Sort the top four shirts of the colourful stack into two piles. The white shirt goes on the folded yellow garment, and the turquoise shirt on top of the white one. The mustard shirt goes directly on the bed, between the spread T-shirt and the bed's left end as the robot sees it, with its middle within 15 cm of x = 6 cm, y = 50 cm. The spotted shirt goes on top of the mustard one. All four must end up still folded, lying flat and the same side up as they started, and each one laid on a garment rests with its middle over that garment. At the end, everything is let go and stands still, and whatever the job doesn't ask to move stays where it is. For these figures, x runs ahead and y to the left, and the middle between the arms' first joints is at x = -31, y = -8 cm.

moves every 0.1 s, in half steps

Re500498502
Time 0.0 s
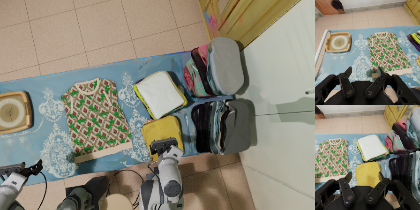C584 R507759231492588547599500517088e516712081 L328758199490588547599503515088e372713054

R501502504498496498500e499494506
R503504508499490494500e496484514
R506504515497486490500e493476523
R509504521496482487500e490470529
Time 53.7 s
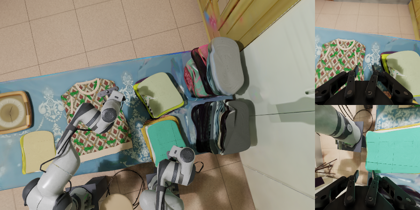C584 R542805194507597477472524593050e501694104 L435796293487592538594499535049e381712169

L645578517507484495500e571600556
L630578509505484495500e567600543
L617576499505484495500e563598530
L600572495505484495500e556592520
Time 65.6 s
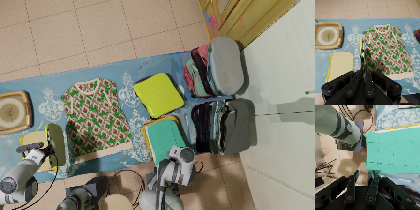C584 R542805194507597477472524593050e501694104 L335781214492594534598501519009e354695076

L435526471
L457516478
L462518483
L452524482
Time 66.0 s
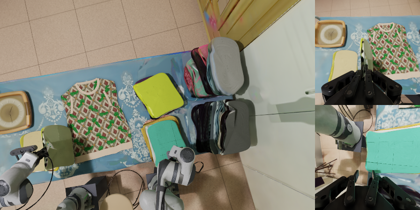C584 R542805194507597477472524593050e501694104 L325785210492594534598501519009e353696074

L435532475
L456522484
L461522487
L452528484
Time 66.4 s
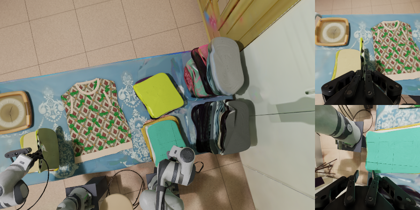C584 R542805194507597477472524593050e501694104 L315790206492594534598501519009e353696075

L436538477
L459526487
L463528487
L454534484
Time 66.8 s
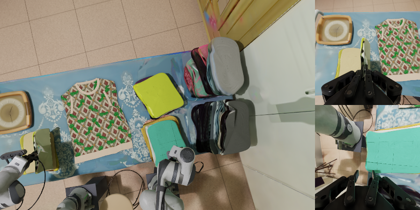C584 R542805194507597477472524593050e501694104 L304796203492593535598501519009e352694078

L436542477
L459528487
L463528487
L455534486e471494520
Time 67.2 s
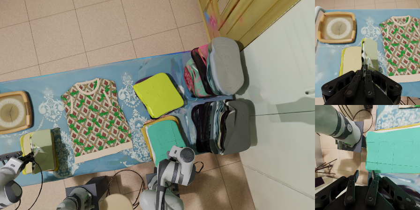C584 R542805194507597477472524593050e501694104 L296801201492593535598501519009e349693082

L440546480e464492528
L461532487
L465532489
L457538486
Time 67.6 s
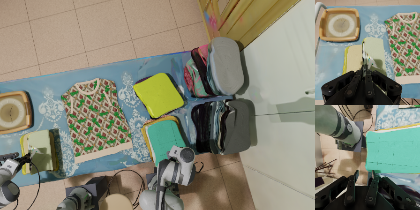C584 R542805194507597477472524593050e501694104 L285809197492593535598501519009e343691088

L444550482
L463534489
L467534492
L459542489
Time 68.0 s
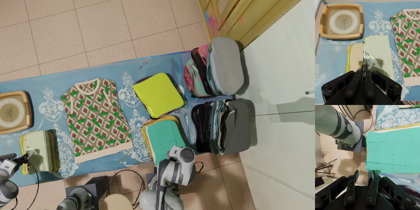C584 R542805194507597477472524593050e501694104 L277815195493593535598501519009e338690094

L446554483
L465538491
L469538492
L461548489
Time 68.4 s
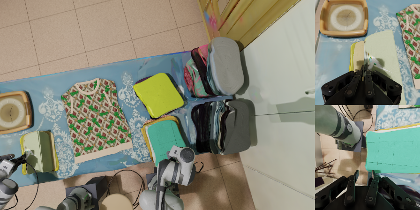C584 R542805194507597477472524593050e501694104 L267824192493593535598501519009e330691104

L450558483
L469540492
L471544490
L463548489
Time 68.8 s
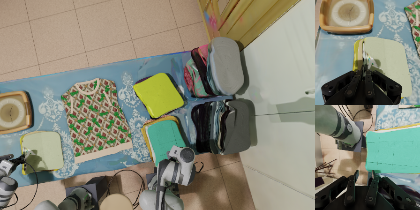C584 R542805194507597477472524593050e501694104 L259833190492593535598501519009e322694109

L463556489
L469546492
L483526492
L489522494
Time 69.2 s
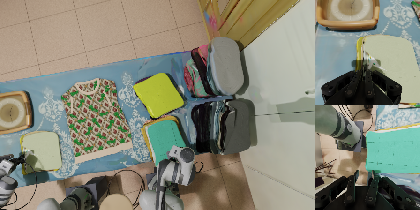C584 R542805194507597477472524593050e501694104 L253840189493593535598501518009e312699110

L489522492
L487528494
L491524495
L491518495
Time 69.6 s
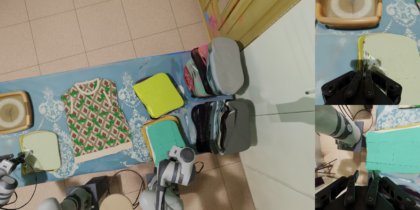C584 R542805194507597477472524593050e501694104 L251844189493593535598501519009e309701111

L493518493
L493518493
L495520493
L495516493
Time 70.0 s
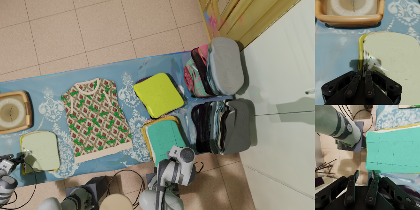C584 R542805194507597477472524593050e501694104 L249846189493593535598501519009e307702111

L499512496
L501508496
L503508496
L503508494
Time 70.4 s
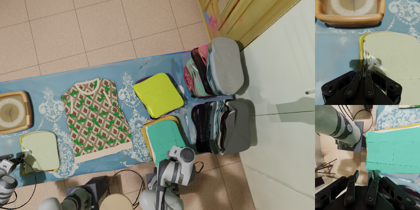C584 R542805194507597477472524593050e501694104 L249847189493593535598501519009e306703111

L503508494
L503506496
L502502498
hold
hold
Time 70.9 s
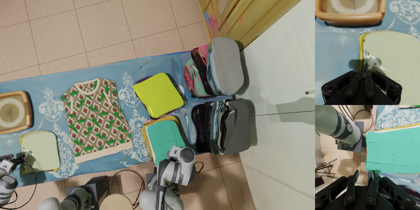C584 R542805194507597477472524593050e501694104 L249847188493593535598500519009e306703111

L502500498500500500540
L500500498500500500540
L500498498500500500539
L498496500500500500530
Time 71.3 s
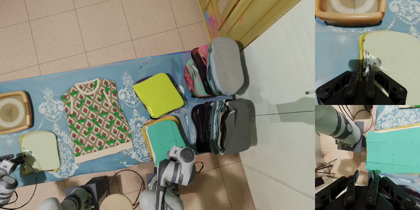C584 R542805194507597477472524593050e501694104 L249847188493593535598500520029e306703111

L500494500500500500520
L500492500500500500511
L500466498
L502440498
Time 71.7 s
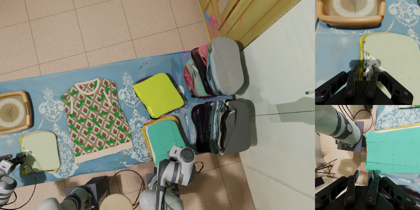C584 R542805194507597477472524593050e501694104 L248843188493593536598500520050e309701109

L503406496
L504390499
L504398499
L504414497
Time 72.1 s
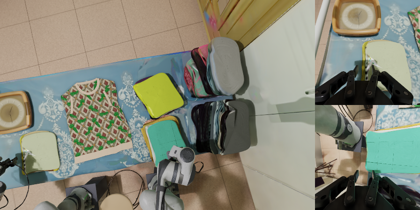C584 R542805194507597477472524593050e501694104 L248822188492593535598501520050e324693106

L504454499
L502486498
hold
hold
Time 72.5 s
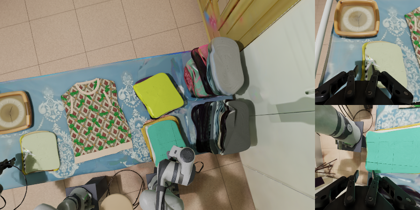C584 R542805194507597477472524593050e501694104 L249819188493594535598500519050e327691104

hold
hold
hold
hold
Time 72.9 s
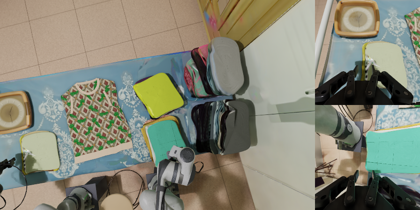C584 R542805194507597477472524593050e501694104 L249819188493593535598500520050e327691104

hold
hold
hold
hold
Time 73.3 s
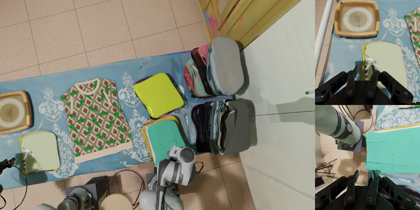C584 R542805194507597477472524593050e501694104 L249819188493593535598500520050e327691104

hold
hold
hold
hold
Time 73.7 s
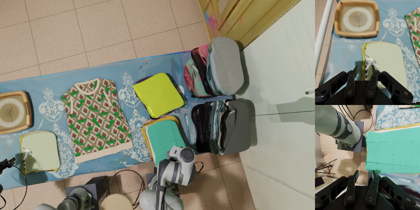C584 R542805194507597477472524593050e501694104 L249819188493593535598500520050e327691104

done
